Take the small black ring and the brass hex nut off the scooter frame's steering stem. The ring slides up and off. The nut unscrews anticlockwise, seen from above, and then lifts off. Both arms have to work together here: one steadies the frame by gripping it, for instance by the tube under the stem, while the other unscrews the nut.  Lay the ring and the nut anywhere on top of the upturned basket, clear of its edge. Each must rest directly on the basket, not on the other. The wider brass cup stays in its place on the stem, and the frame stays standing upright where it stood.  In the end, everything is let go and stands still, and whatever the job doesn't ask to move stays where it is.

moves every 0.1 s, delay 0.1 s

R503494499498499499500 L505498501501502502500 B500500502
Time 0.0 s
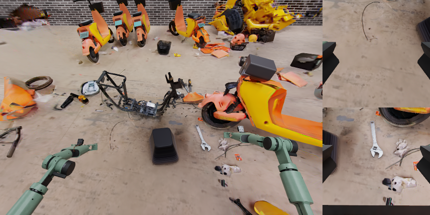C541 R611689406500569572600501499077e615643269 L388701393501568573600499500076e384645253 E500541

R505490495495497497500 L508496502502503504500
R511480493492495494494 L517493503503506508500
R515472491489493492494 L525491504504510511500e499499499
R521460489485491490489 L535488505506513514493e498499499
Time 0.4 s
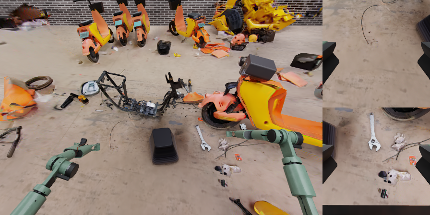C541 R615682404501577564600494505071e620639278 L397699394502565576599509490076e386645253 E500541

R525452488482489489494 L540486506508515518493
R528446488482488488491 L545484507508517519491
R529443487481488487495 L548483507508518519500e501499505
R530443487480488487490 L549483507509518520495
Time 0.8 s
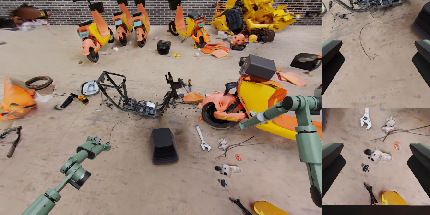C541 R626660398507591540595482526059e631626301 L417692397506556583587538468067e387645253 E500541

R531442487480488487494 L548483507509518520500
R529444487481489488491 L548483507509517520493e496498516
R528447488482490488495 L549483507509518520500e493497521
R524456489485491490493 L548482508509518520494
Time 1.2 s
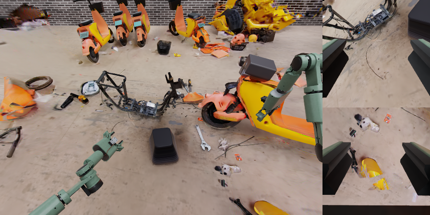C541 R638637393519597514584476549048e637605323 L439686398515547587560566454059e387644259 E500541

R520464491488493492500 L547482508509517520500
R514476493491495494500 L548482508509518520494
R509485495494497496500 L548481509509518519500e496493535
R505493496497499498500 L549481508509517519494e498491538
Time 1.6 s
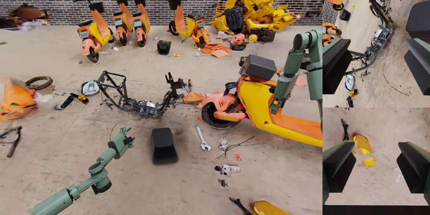C541 R643625391527596503577477559044e639592331 L461679401526541587524585453052e387642270 E500541

R502498497 L548481508509517520500
R501501497 L547483508508517519494
R502502497 L545482509508516518500
R502502497 L536484508507513514500
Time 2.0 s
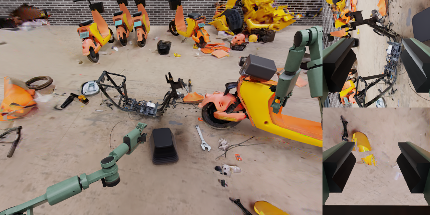C541 R644624391527596503578477559044e639591332 L482673403536540584486592463045e388638285 E500541

R501501498 L529487506506511511500
L519490505504507508500
Re495504500 L512492504503504505500
Re495504500 L505495504502502503500
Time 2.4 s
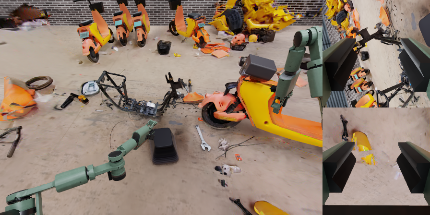C541 R644624391528596502577476559044e639591332 L491669404541540582470591471045e389635293 E500541

L500497503
L499497503
L499498503
L499498502
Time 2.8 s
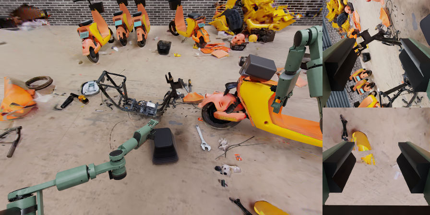C541 R644624391528596502577476559044e638591332 L492669404542540582469591471045e390634294 E500541

L499498502
L499498501
hold
hold
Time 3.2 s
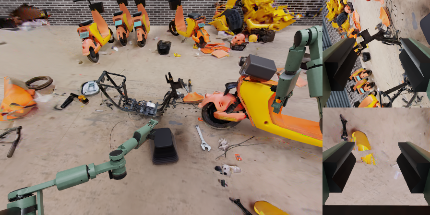C541 R644624391528596502577476559044e638592332 L491669404541540582469591471045e390635294 E500541

R500507500e500508499 L500507501e500507500
R500514500e500515499 L500514500e500514500
R500518500e500518499 L501517500e500518500
R500518500e500518499 L500517500e500517500
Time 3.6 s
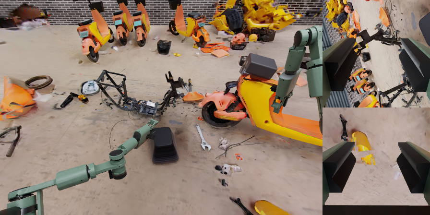C541 R644624391528596502577476559044e638591332 L491669404541540582469591471045e390634295 E500541

R500517500e500518499 L500517500e499517499
R500517500e500518500 L500517500e500518500
R500517500e501518500 L500517500e499518500
R500518500e501518499 L500517499e500517500
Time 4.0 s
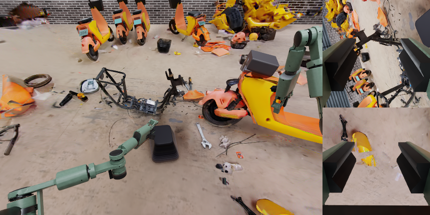C541 R644624390528596502577477559044e638591332 L491669404541540582469591472045e390634295 E500541

R500517500e500518499 L500517500e500517499
R500517500e500518500 L500517500e500517500
R500518500e500518500 L500518500e499518500
R500517500e500518500 L499518500e499518500
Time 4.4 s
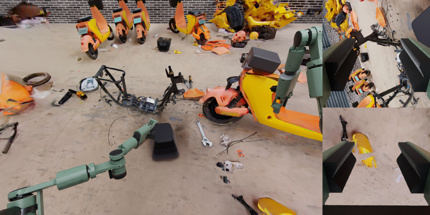C541 R644624390528596502577477559044e638591332 L491669405541540582469591471045e390634295 E500541

R500517500e500518500 L500517500e499517499
R500517500e500518499 L500517500e500517499
R500518500e501518499 L500517500e500517500
R500518500e501518500 L500517500e499517500
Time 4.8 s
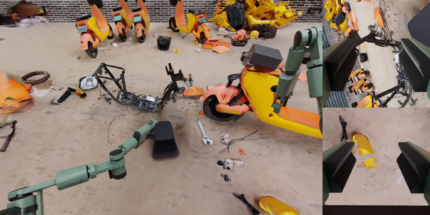C541 R644624390528596502577477559044e638591332 L491669405541540582469591471045e390634295 E500541

R500517500e500518500 L500517500e499518500
R500517500e500518500 L500517499e499518499
R500517500e500518500 L500517499e500517499
R500518500e500518499 L500518500e500517500
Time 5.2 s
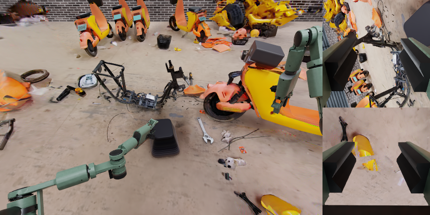C541 R644624390528596502577476559044e638591332 L491669405541540582469591471045e390633295 E500541

R500512500e500512500 L500511500e500511500
R500505500e500506500 L500505500e500506500
R500502500e501503500 L500503500e499503500
R500503500e501503500 L500502500e499504500
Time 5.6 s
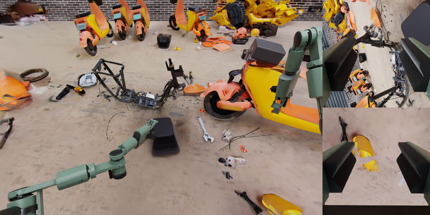C541 R644625390528596502577477559044e638592332 L490670405540540582469591471045e390634295 E500541

R501503500e501504501 L500502500e499505500
R500503500e501504501 L500503500e499506501
R500503500e501504501 L500503499e498506501
R500503501e500504500 L500503500e499505500
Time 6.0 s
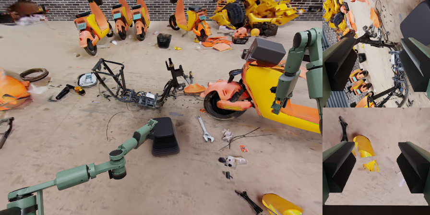C541 R644625390528596502577477559044e638592331 L491669405541540582469591472045e390634294 E500541

R500502501e500503500 L499502500e499503500
R500502500e500504500 L500503500e499504500
R500503500e501504500 L500502500e499505501
R500503500e501504501 L500502500e499505501
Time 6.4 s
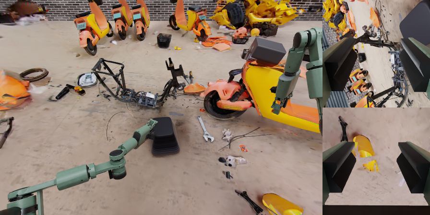C541 R644625390528596502577477559044e638592331 L491670405541540582469591471045e390634294 E500541

R500503500e500504500 L500504500e499504500
R500502500e500503500 L500502500e499503500
R500503500e500504500 L500502500e499504500
R500503500e501504500 L500502500e499505500
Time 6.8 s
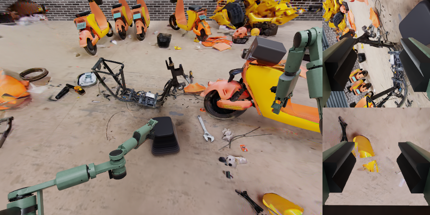C541 R644625390528596502577477559044e638592331 L490670405540540582468590471045e390634294 E500541

R500502500e501504501 L500502500e498505501
R500503500e501504501 L500503499e498506501
R500503501e500503500 L499503499e499504500
Re500501500 Le499501500
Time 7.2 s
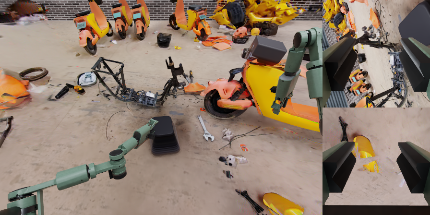C541 R644625390528596502577477559044e637592332 L491669405541540582469591472045e390634295 E500541

Re500501500 Le500501500
Re500501500 Le500501500
Re500501500 Le500501500
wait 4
B504502501
B509504502
B513506504
B516508504
B517509505
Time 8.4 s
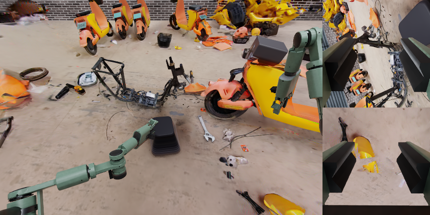C541 R644625390528596502577477559044e638592331 L491669404541540582469591471045e390634295 E500541

B518509505
B518509505
B518509505
B518509505
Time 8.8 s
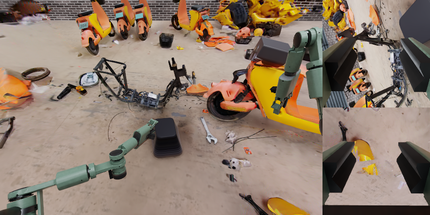C541 R644625390528596502577477559044e638592331 L491669404541540582469591471045e390634294 E500541

B517509505
B517509505
B517509505
B518509506
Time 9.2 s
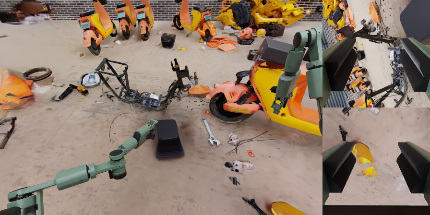C541 R644625390528596502577477559044e638592332 L491669404541540582469591471045e390634295 E500541

B518509506
B518510505
B518510505
B517509505
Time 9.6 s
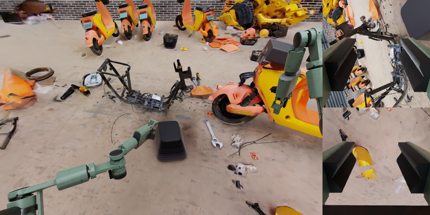C541 R644625390528596502577477559044e638592331 L491669404541540582469591471045e390634294 E500541

B517509505
B517509505
B518509505
B518509505
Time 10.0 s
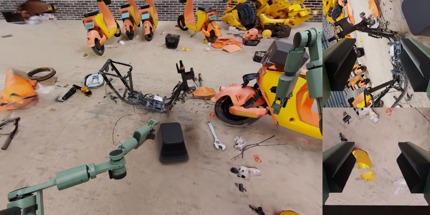C541 R644625390528596502577477559044e638592332 L491669404541540582469591471045e390634295 E500541

B518509505
B518509505
B517509506
B517509506
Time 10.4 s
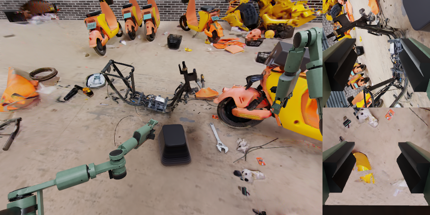C541 R644625390528596502577477559044e638592331 L491669404541540582469591471045e390634294 E500541

B517509505
B518509505
B518509505
B518509505
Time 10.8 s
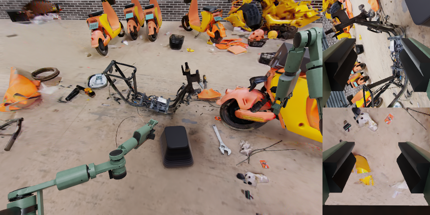C541 R644625390528596502577477559044e638592331 L491669404541540582469591471045e390634294 E500541

B518509505
B518509505
B518509505
B517509505
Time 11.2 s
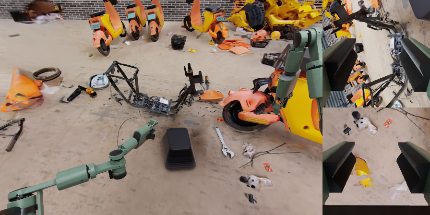C541 R644625390528596502577477559044e638592331 L491669404541540582469591471045e390634294 E500541

B517509506
B517509505
B518509505
B518509505
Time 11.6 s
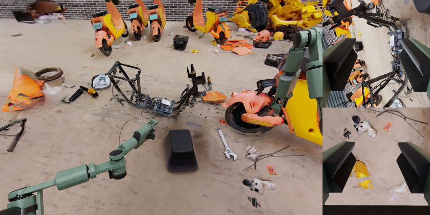C541 R644625390528596502577477559044e638592332 L491669404541540582469591471045e390634295 E500541

B518509505
B518509506
B517509505
B517509505
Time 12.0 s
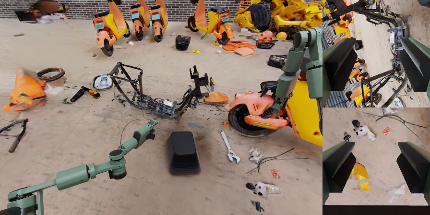C541 R644625390528596502577477559044e638592331 L491669404541540582469591471045e390634295 E500541

B517509505
B518509505
B518509506
B518509506
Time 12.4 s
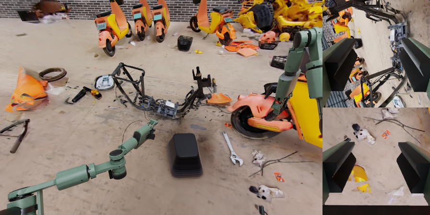C541 R644625390528596502577477559044e638592331 L491669404541540582469591471045e390634294 E500541

B518509505
B518509505
B518509505
B517509505
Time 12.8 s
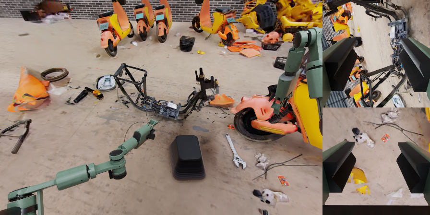C541 R644625390528596502577477559044e638592331 L491669404541540582469591471045e390634294 E500541

B517509505
B517509505
B518509506
B518509506
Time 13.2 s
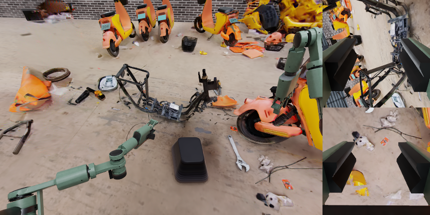C541 R644625390528596502577477559044e638592332 L491669404541540582469591471045e390634295 E500541

B518509505
B518509505
B518509505
B517509505
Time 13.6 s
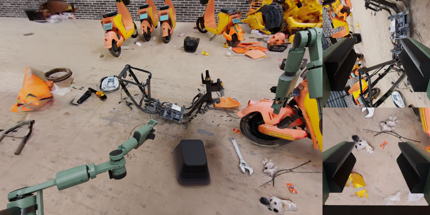C541 R644625390528596502577477559044e638592331 L491669404541540582469591471045e390634294 E500541

B517509505
B517509505
B518509505
B518509505
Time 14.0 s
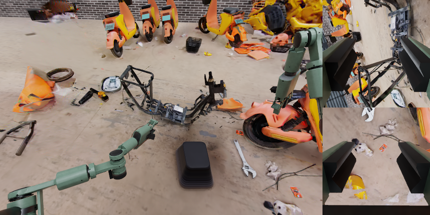C541 R644625390528596502577477559044e638592332 L491669404541540582469591471045e390634295 E500541

B518509505
B518509506
B518509506
B518509505
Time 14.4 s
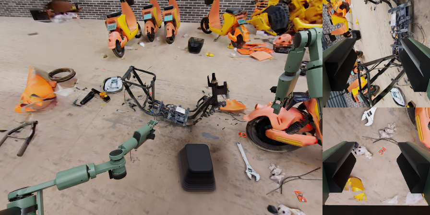C541 R644625390528596502577477559044e638592331 L491669404541540582469591471045e390634295 E500541

B518509505
B517509505
B517509505
B517509505
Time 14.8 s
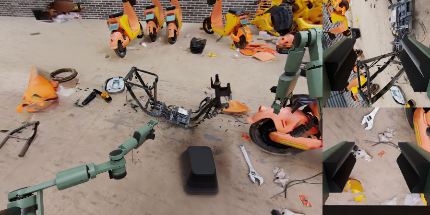C541 R644625390528596502577477559044e638592331 L491669404541540582469591471045e390634295 E500541

B518508505
B518508505
B518509506
B518509506
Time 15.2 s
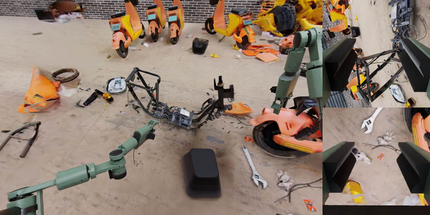C541 R644625390528596502577477559044e638592331 L491669404541540582469591471045e390634294 E500541

B518509506
B518509505
B518509505
B517509505
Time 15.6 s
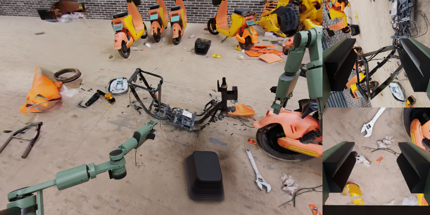C541 R644625390528596502577477559044e638592331 L491669404541540582469591471045e390634294 E500541

B517509505
B517509505
B518509505
B518509505
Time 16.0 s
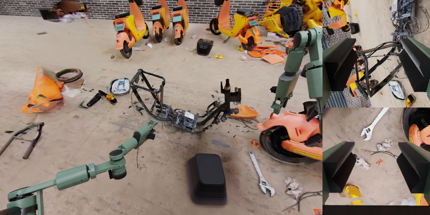C541 R644625390528596502577477559044e638592331 L491669404541540582469591471045e390634295 E500541

B518509505
B518509505
B518508505
B518508505
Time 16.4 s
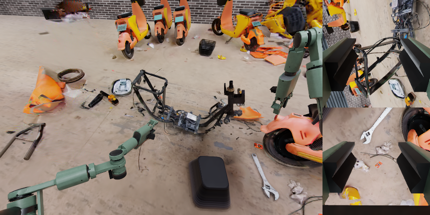C541 R644625390528596502577477559044e638592331 L491669404541540582469591471045e390634295 E500541

B518508505
B517509506
B517509506
B517509505
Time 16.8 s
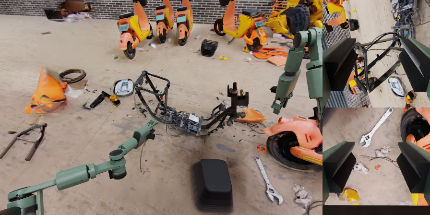C541 R644625390528596502577477559044e638592331 L491669404541540582469591471045e390634295 E500541

B518509505
B518509505
B518509505
B518509505
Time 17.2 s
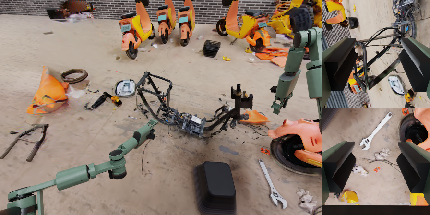C541 R644625390528596502577477559044e638592331 L491669404541540582469591471045e390634294 E500541

B518509505
B518509505
B517509506
B517509506
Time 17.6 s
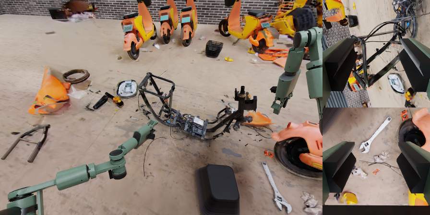C541 R644625390528596502577477559044e638592331 L491669404541540582469591471045e390634294 E500541

B517509505
B518508505
B518508505
B518508505
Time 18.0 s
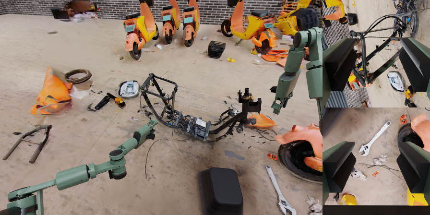C541 R644625390528596502577477559044e638592331 L491669404541540582469591471045e390634294 E500541

B518509505
B513507504
B509505503
B505502502
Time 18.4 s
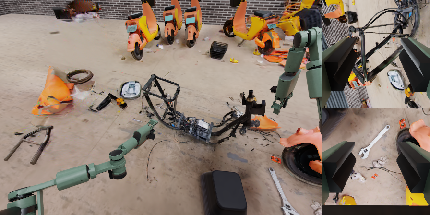C541 R644625390528596502577477559044e638592331 L491669404541540582469591471045e390634294 E500541

hold
hold
E365545
E365545
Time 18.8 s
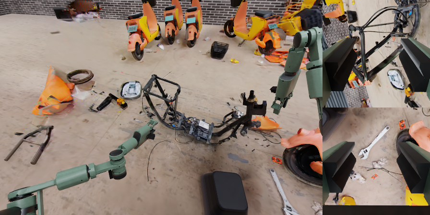C547 R617623411527596506566477571044e620590352 L463668400527540588474591467045e381633275 E493543

E413515
E477501
hold
hold
